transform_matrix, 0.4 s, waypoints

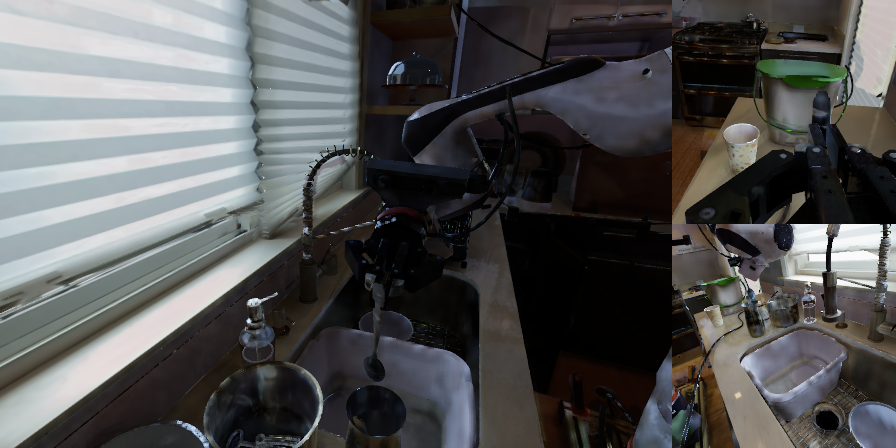R 404 223 331, -14 98 -15, 99 15 4, 9. Camera 311 525 529, 42 -84 -34, -89 -45 1
matrix: -0.062 0.988 -0.140 0.404 0.142 0.148 0.979 0.223 0.988 0.041 -0.149 0.331; gripper: 0.009

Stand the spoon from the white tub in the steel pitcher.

matrix: 0.001 0.997 -0.075 0.405 0.033 0.075 0.997 0.215 0.999 -0.003 -0.033 0.242; gripper: 0.000
